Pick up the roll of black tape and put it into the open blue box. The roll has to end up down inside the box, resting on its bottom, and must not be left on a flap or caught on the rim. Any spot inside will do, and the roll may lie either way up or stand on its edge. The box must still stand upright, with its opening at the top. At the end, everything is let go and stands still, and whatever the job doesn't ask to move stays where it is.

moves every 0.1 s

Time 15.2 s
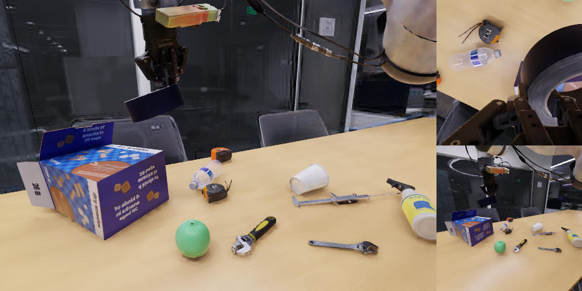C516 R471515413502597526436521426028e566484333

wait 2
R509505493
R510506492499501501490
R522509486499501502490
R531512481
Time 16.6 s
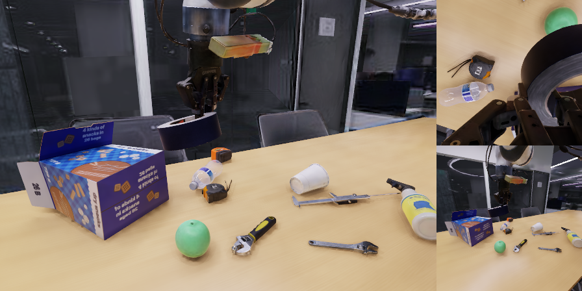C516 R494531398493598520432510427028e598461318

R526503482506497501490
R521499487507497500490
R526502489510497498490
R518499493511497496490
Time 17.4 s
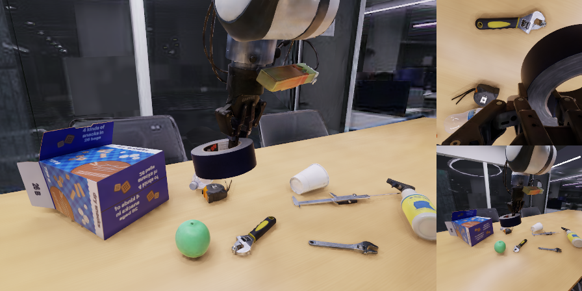C516 R512543389490597521429508430028e587455279

R510503483507493502490
R509507481506492503490
R510513477505492504490
R505508480504492503490
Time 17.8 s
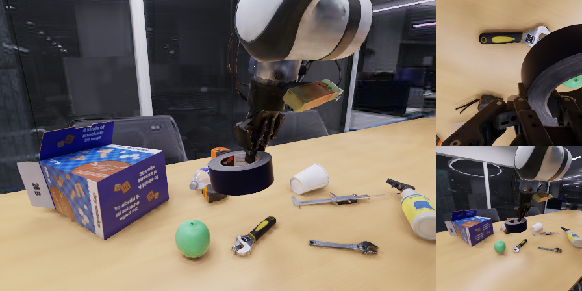C516 R520550385487596523428507430028e587456270

R504510480504491503490
R503513479504491503490
R504518478503491504490
R500513481503491503490
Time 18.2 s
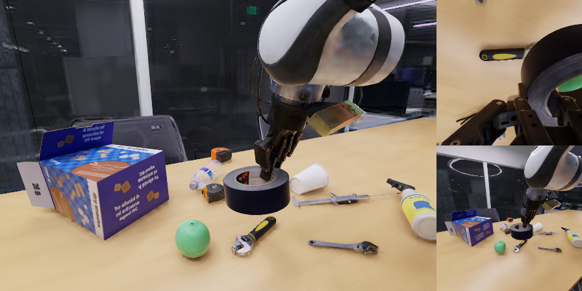C516 R528558380483596524428504431028e589456265

R499515481503491503490
R498518481503491504490
R498523480503490505490
R494517483503490503490
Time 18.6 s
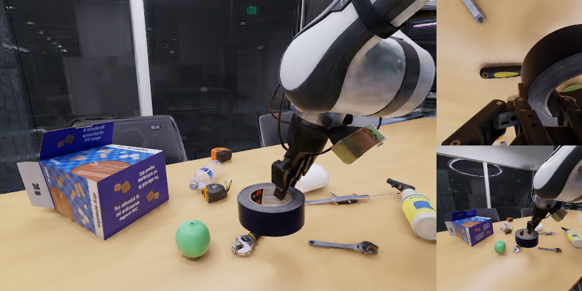C516 R535567376479595525428502431028e591456263

R492520484502490503490
R490524485502490504490
R489530485502490505490
R485524487501490505490
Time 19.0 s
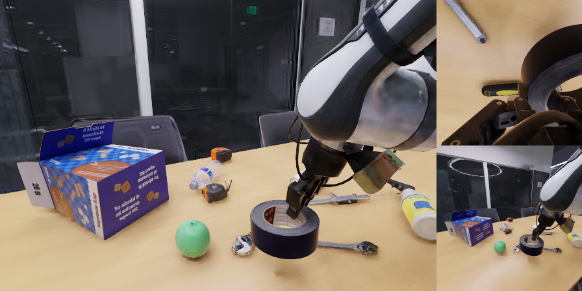C516 R540576373477594526428501431028e594455265

R482528489500490503490
R479527491500490502490
R476527493501490502490
R475525493500490502490
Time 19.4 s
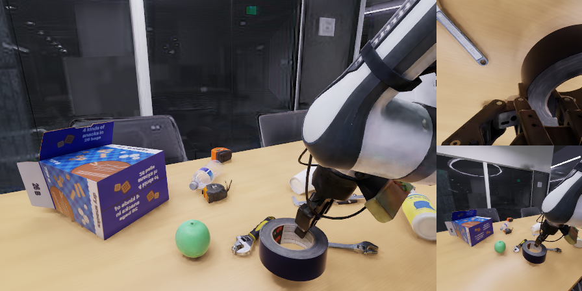C516 R544585371476593527428501431028e595453274

R473521494500490502490
R471516496500490502490
R469512497500490502490
R468508498500490502490
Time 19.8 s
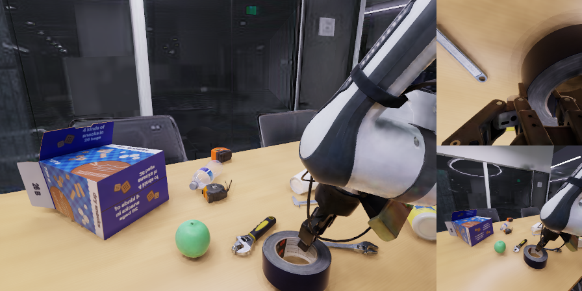C516 R546592370476594526428501431028e595453283

R467506498500490502490
R466504499501490503490
R465504500501490503490
R464504500501490503490
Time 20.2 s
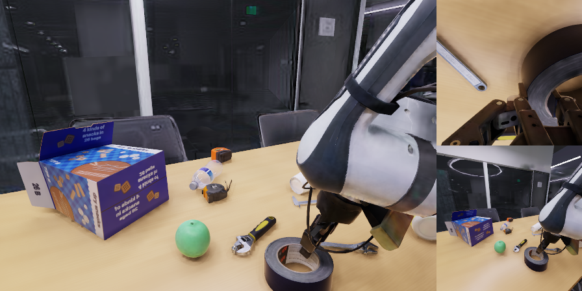C516 R546595369477594526428502431028e595453287

R463501501500490503490
R464500500500490503490
R465500499500490502490
R465499499500491502490
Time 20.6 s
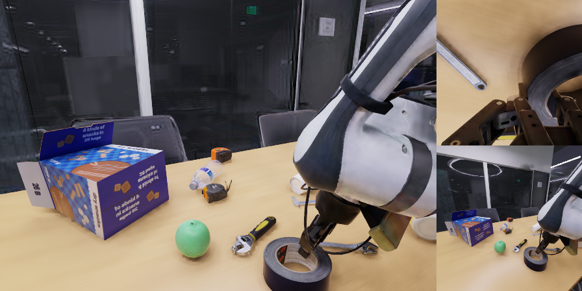C516 R546595369476593527428501430028e595453289

R465499499500491502490
R466499499500491502490
R469499499500492502490
R478499500500494502490
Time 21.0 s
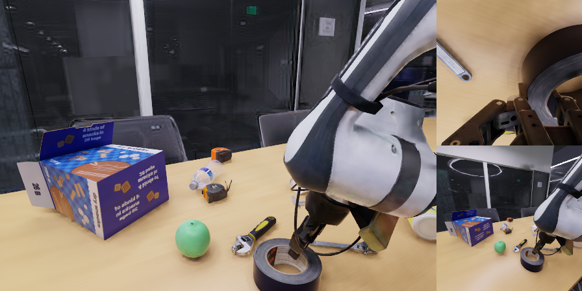C516 R539595369473593525432500426028e594453292

R488499501500496501490
R496498501
hold
R503498499
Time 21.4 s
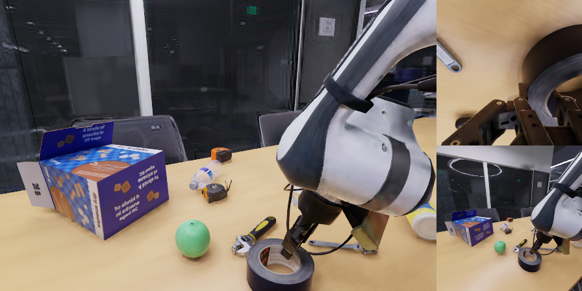C516 R537595369472593524434500424028e594454293

R504498499
R504499499
R504498499
R504499499
R504499499
R504499499
R504499499
R503499499
R502499499
hold
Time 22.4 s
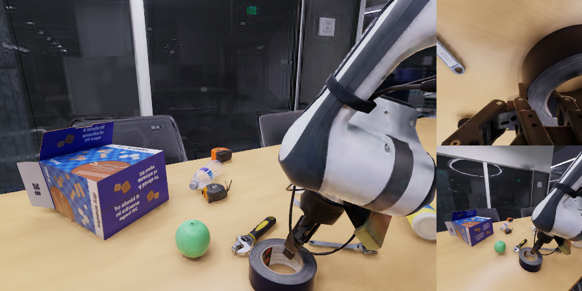C516 R538595369472593525434501425028e594454293

hold
R498499500
R497499499
R497499499
R498499499499500500533
